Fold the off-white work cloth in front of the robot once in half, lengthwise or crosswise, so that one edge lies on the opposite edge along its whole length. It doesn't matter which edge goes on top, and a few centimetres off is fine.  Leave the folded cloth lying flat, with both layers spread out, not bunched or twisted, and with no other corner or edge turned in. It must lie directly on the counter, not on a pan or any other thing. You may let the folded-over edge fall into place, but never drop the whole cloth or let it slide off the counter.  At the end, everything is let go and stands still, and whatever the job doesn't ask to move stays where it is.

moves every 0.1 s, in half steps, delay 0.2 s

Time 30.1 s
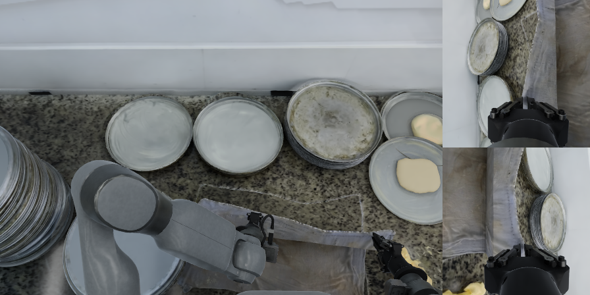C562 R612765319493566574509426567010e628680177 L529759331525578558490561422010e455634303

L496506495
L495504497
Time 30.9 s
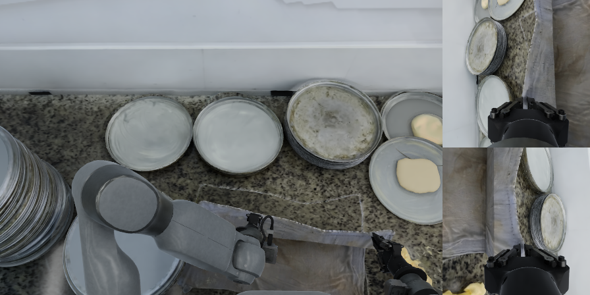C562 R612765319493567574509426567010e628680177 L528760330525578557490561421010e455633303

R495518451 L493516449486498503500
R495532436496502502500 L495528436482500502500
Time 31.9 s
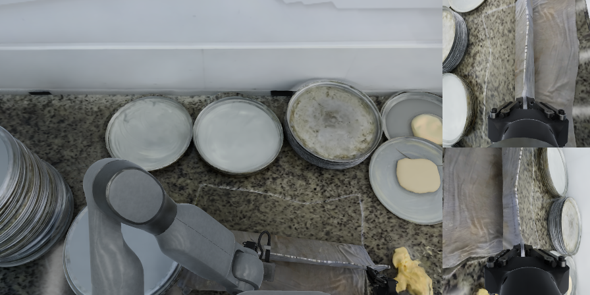C562 R609781296489568572509428569010e617674167 L525776306521592532488534407010e456641309

R499556463499498504500 L497550466482498502500e491554528
R495552461499496504500 L494550459479498503500
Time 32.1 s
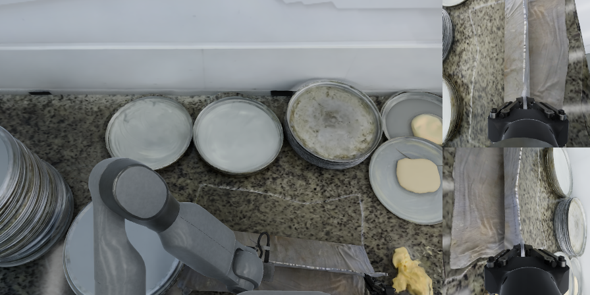C562 R609787292488569571509429570010e617675167 L524782302520595523487526404009e457646311

R495550461498498506500 L495546458479500503500
R497532479e496516495 L498526482490498500500
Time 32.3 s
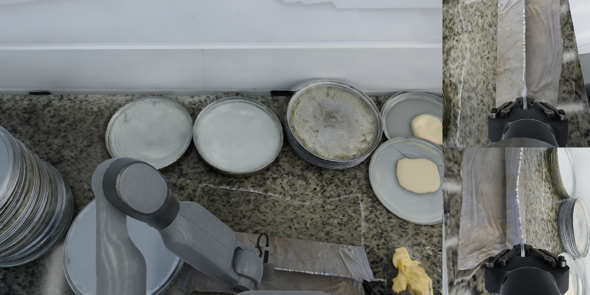C562 R608792289486568572509429570010e618676167 L524788297519597517487519403009e456651314

R498522482e493514493 L500520483496498499500
R498516482 L499520477496500499500
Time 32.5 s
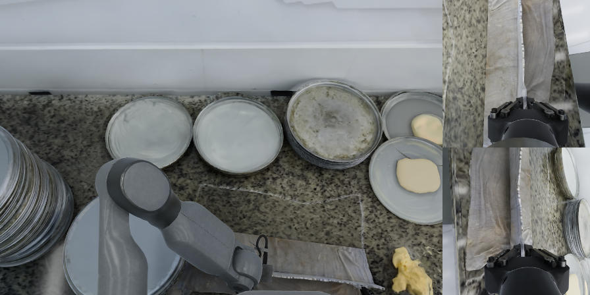C562 R608796285484569571510430570010e618677167 L523792294518598510487513402009e456655315

R496518478 L498520472
R498516482499498502500 L499516477497500501500e495532511
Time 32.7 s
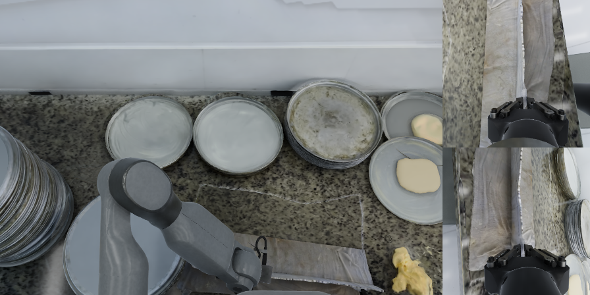C562 R608798284484568571510429570010e618678167 L523793293518598510488512401009e456656316

R499512484 L497514479494500501500e493532510
R501510488 L500510486
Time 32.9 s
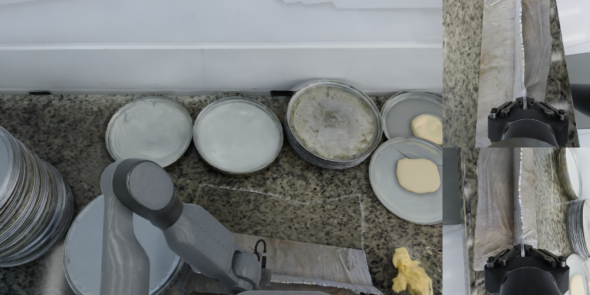C562 R607799282484568571510430570010e617679166 L523795290518598508488510401009e457659317

R500510490 L500508490
R498508492 L498508492
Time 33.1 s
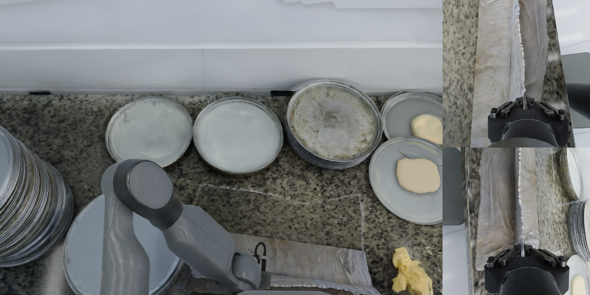C562 R607800281483569571510430570009e617679166 L522797288518598506488509401009e456662318

R498508492 L498508492497502501500
R498508492 L500508493
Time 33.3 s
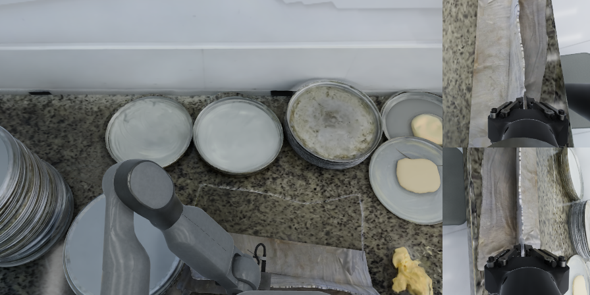C562 R607801280483569571510430570009e617679166 L522797287518598506488508401009e457663318

R498508492 L500508493
R500508493 L500506493e494518505
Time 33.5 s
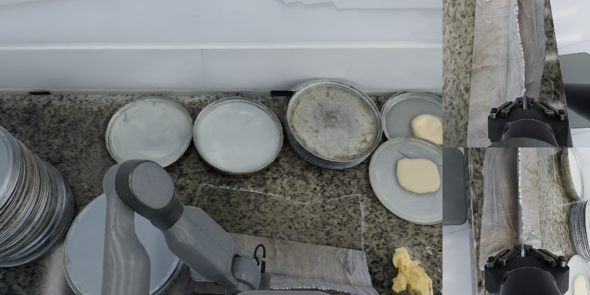C562 R607801279483568571510430570009e617679166 L522798286518598505488508401009e457663318

R499506494 L501502496e492514504
R501506496
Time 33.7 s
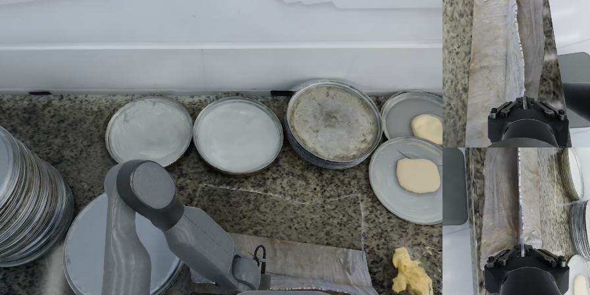C562 R607802279483568571510429570009e617679166 L522799285518598505487507401009e457664319

R501506496
R501504496
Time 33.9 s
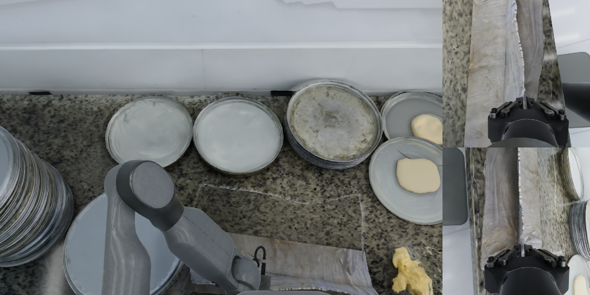C562 R607802279483568571510429570009e616679166 L522799285518598505487507401009e456666319

R499504497
R499504497
R499504497
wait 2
R500496500 L500496500
R500488500 L501492503
R500490500500500500532 L501494503500500500532
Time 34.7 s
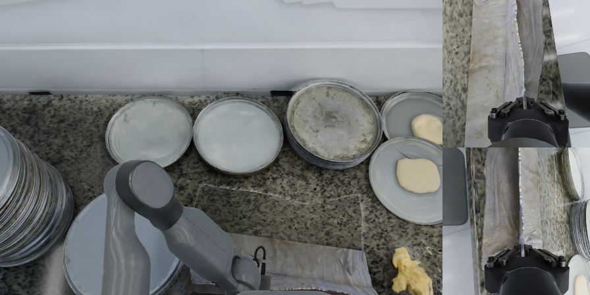C562 R607802278483568571510430570009e616679166 L522799285518598505487507401009e456666319

R499494502502500501531 L501498503500500500532
R498494503502500501523 L499500502500498500522
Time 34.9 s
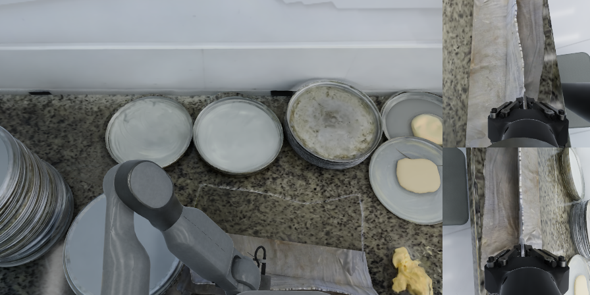C562 R607802278483569570510430571013e616678166 L522798285518598505487507401013e456665319

R498494503502500501506 L501498503500498500506
R497494505
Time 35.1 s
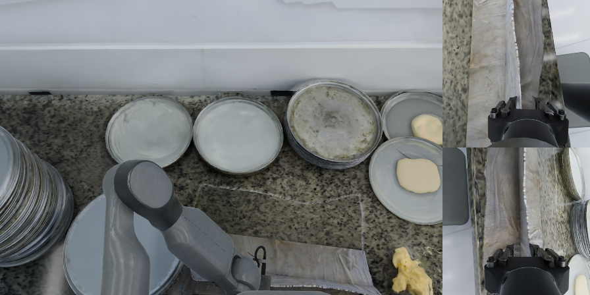C562 R607802278483569570510430571037e616678166 L522798285518598504487507401038e456665319

R498494506
R499496504
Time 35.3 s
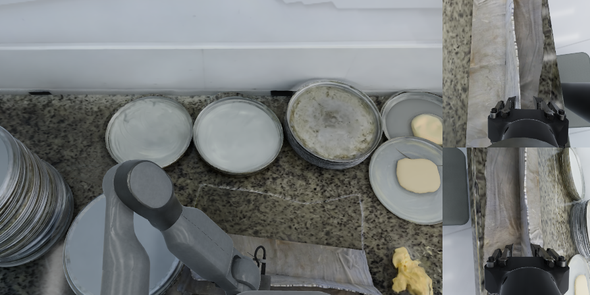C562 R607802278483569570510430571039e616678166 L522798285518598504488507401040e456665319

R502470482502500501505 L494466501500500500505
R508446460500500500505 L488432499500500500505
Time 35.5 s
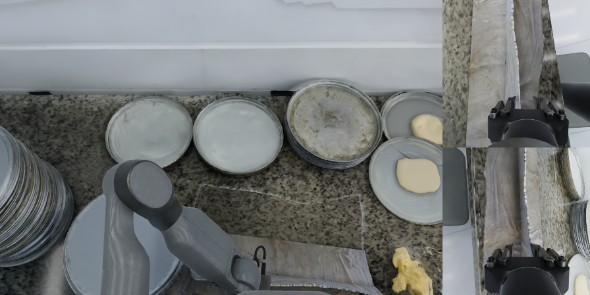C562 R607801278483569571510430571039e616677165 L522798285518598504488507401040e455665319

R511466466 L494450498
R509490484 L501484498
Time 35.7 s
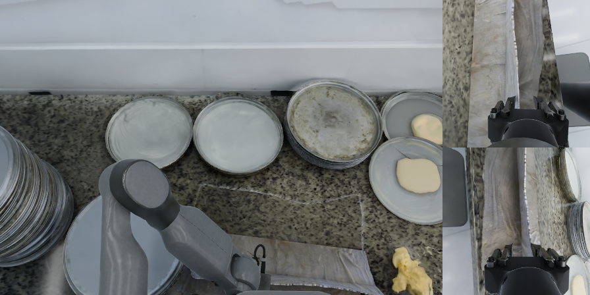C562 R607797276482568571510429570042e614674165 L521794285517598504488506401043e454662318

hold
hold
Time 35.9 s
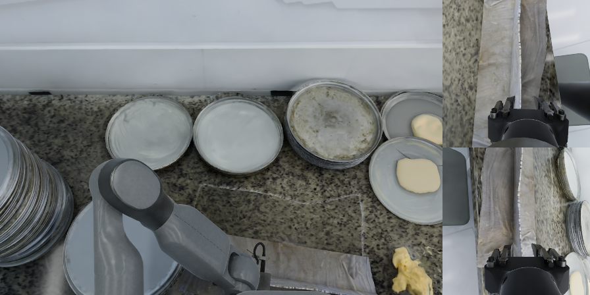C562 R608795273483568571510430570044e611670163 L521790285518598505488507401045e452658316

hold
hold
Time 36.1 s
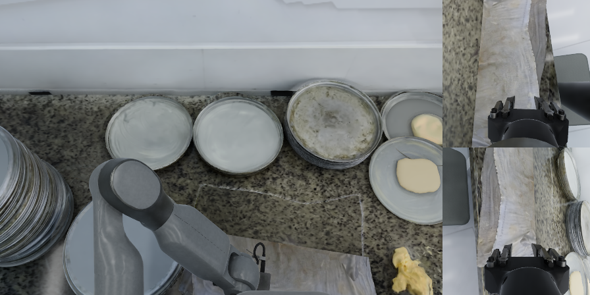C562 R608794273483569571510430570044e611670163 L521790285518598504488507401045e452658316

hold
hold
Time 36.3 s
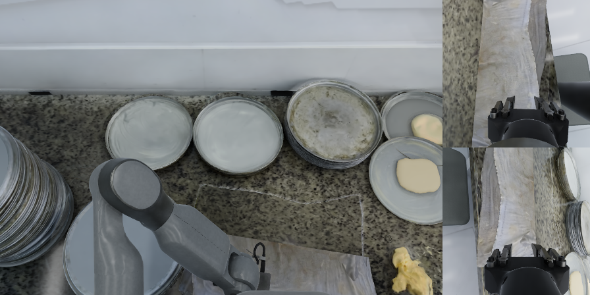C562 R608794273483569571510430570044e611670163 L521790285518598504488507401045e452658316

hold
hold
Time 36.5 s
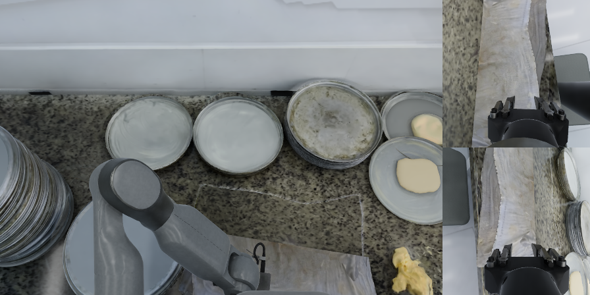C562 R608794273483569571510430570044e611670163 L521790285518598504488507401045e452658316

hold
R501460506500500500527 L499460504500500500527
R502422511500500500527 L500420510500500500527
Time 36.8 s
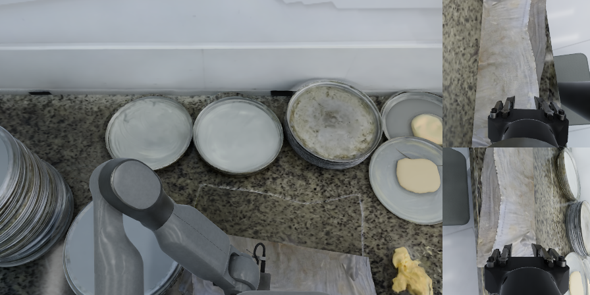C562 R608794273483569571510430570044e610669163 L521790285518598504488507401045e451657316

R505404521501500498536 L507400529501500498535e467402449
R508404527499500497522 L507402536501500498522e476392435
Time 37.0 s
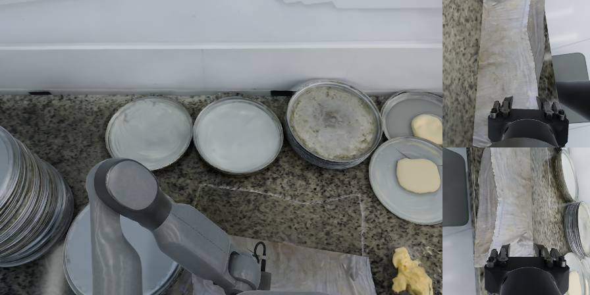C562 R608789274482568571511430570060e609666163 L520784285517598504488506401061e450653314

R505442518499500497513 L505442532506500499513
R502482504e486494495 L503482517
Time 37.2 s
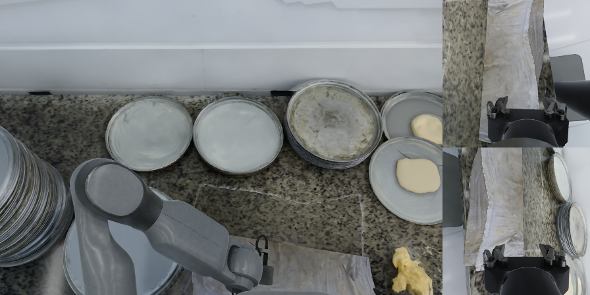C562 R609779277482568571511429570081e605659163 L521774287517599502487505401082e447644310

R502502497e495506494
hold
